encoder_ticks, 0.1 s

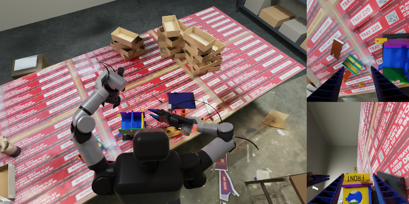R joints -69 -77 85 -115 -74 -24 1, 440 -26 125, 55 83 -9, -3 -9 -100, 63. L joints 37 165 68 -68 120 105 63, 414 230 275, 8 31 -95, -13 -94 -32, 58. Camera -200 -37 1220, 55 -1 -83, -6 -100 -3
1262,1177,3018,743,1209,1775,2057,63,2471,3927,2821,1279,3415,3244,2765,58

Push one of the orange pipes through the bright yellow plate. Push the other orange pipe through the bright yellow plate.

1219,1167,2991,738,1159,1875,2035,62,2425,3919,2727,1302,3453,3261,2845,58
